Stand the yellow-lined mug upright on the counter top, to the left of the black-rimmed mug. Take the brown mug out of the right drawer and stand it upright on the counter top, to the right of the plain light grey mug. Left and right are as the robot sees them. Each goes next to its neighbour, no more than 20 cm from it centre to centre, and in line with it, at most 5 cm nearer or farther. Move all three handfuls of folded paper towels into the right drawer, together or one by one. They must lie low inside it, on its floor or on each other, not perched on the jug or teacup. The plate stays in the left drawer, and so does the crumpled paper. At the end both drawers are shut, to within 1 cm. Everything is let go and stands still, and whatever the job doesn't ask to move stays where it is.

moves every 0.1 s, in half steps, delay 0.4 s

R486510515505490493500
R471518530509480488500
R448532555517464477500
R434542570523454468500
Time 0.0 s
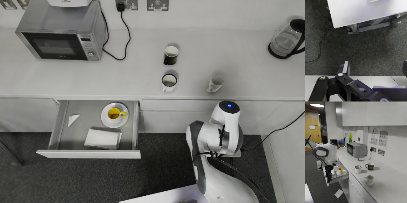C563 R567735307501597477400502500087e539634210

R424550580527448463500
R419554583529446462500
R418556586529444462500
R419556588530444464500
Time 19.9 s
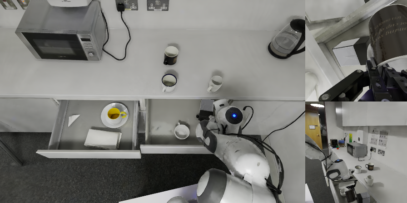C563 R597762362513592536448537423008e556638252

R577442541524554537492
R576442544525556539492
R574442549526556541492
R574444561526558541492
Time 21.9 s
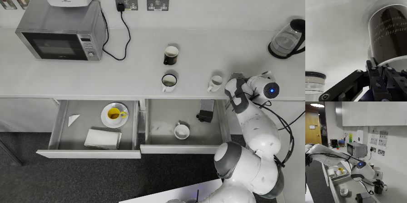C563 R637746415511576564402496522008e577663277

R506506503
R506506503500502500528
R506506503500502500528
R505506501500502500528
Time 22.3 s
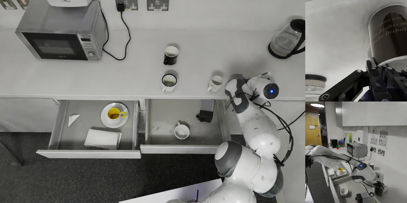C563 R637747415511576564403496522008e578665278

R502512499500500500518
R499518498498500501510
R499516498
R499508498
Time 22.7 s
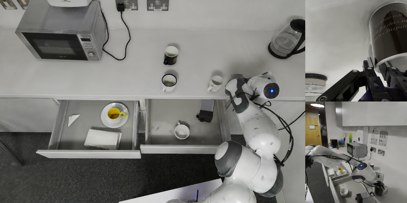C563 R638745416512576564403496523027e578665278

hold
hold
hold
hold
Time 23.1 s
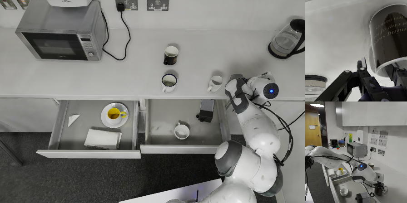C563 R638748415511576564403496523037e578666278

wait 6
R495478480
R492456461
R475446436498498501505
R457446414494498501505
R422462384488494502500
R391480362483492503500
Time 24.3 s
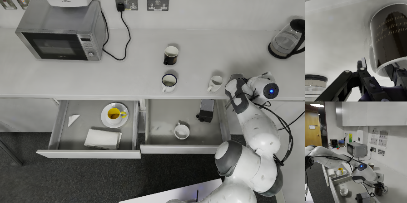C563 R638746415512576564403496523037e578664277

R363496350479490503500
R349502342475488501500
R334510355475488501500
R325514368477490500500
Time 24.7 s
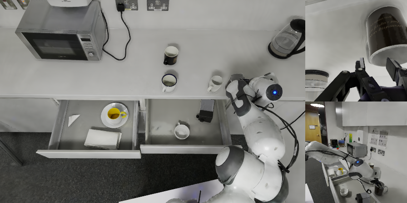C563 R632738406511577563403496522042e573655270

R315522394478492501500
R310528418479494500500
R310530438482494501500
R315532454484496500500
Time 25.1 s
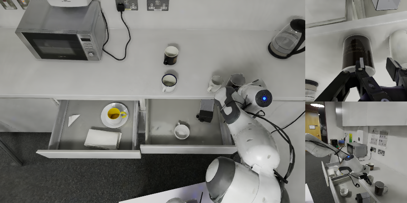C563 R610739390508583555401498517042e560643260

R321532462486496499500
R325532469487496498500
R327532472487496498500
R328530474487498498500
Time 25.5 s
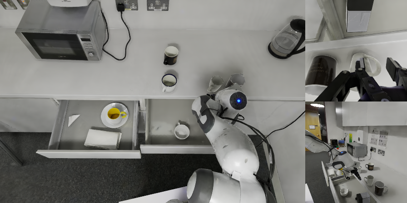C563 R580744383504588548401498513042e548637255

R329530476487498498500
R330530477486498499500
R333532478484496500500
R333534483484496500500
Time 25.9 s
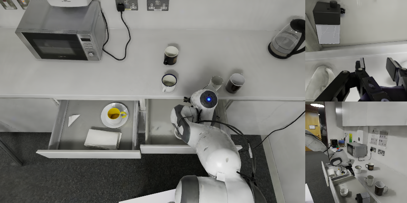C563 R552749381503591542400499509042e541636254

R332536488484496500500
R331538495484498500500
R330538501484498500500
R329540503484496500500
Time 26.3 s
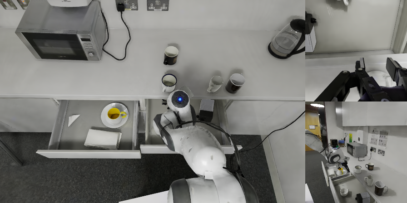C563 R524753377502593538400500507042e537636255

R328540506484496500500
R327540507481496499500
R326544510483498498500
R325548513483498498500
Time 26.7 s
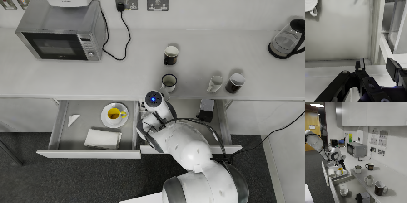C563 R496758375501595532400500504042e533639261

R339556516486498499500
R355562521487498498500
R373572527489500497500
R383578530492502498500
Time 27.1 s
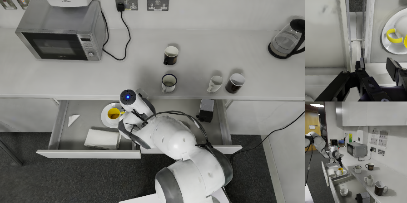C563 R468763373500596526400499501042e527645271

R389584531494502497500
R392586532495502496500
R403580532497502495500
R414572531
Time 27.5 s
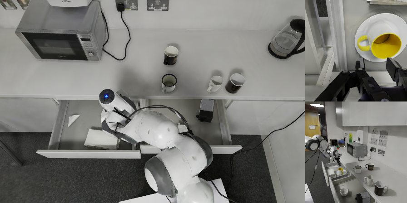C563 R446771374498597522400498499042e519655282

R446550526
R473530522
R494514517
R505506513
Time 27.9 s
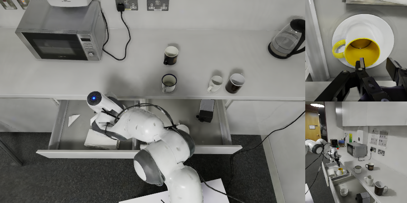C563 R430782376498598522400498499042e510665289

R504502507
hold
R500504496
R499504494
